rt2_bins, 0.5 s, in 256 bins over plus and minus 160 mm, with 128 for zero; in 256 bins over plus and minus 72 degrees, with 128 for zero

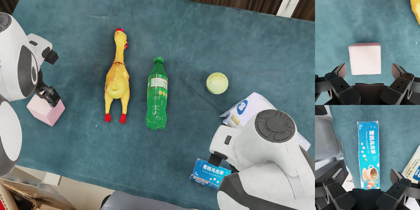R 298 -144 115, 0 2 -100, 96 -27 -1, 85. L 429 413 108, 0 0 -100, -34 -94 0, 85. Camera 14 6 1037, 43 8 -90, 17 -98 0

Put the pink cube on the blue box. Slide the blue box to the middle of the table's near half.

0 128 128 129 127 128 128 0 128 128 128 128 128 128 0
